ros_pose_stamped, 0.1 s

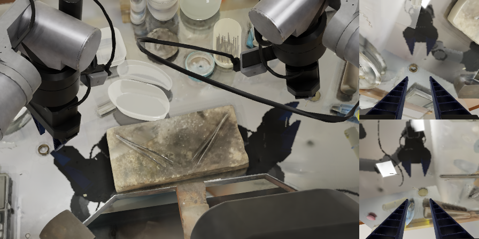R 499 -241 54, 0 -19 -98, 98 -18 4, 42. L 468 236 51, -8 16 -98, -83 -56 -2, 42. Camera 9 74 982, 44 -7 -89, -15 -99 0
right_pose: {position: {x: 0.4992, y: -0.2408, z: 0.0544}, orientation: {x: 0.766, y: 0.636, z: -0.060, w: 0.073}}
right_gripper: {position: 0.0415}
left_pose: {position: {x: 0.4676, y: 0.2361, z: 0.0514}, orientation: {x: -0.880, y: 0.467, z: 0.075, w: 0.054}}
left_gripper: {position: 0.0419}

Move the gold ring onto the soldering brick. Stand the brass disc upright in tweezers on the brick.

right_pose: {position: {x: 0.5020, y: -0.2515, z: 0.0463}, orientation: {x: 0.710, y: 0.697, z: -0.066, w: 0.079}}
right_gripper: {position: 0.0421}
left_pose: {position: {x: 0.4706, y: 0.2443, z: 0.0469}, orientation: {x: -0.841, y: 0.531, z: 0.080, w: 0.059}}
left_gripper: {position: 0.0422}
